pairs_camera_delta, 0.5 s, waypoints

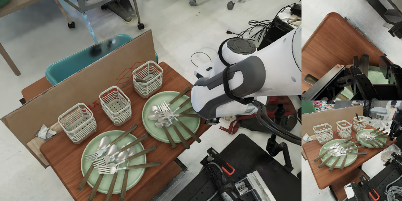R 199 56 886, -4 54 84, -10 83 -54, 40. Camera 822, 0 -55 -84

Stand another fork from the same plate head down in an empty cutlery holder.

position x=-1 y=-1 z=+9 rotation rx=+0.1 ry=-0.1 rz=-0.3 grip=-1
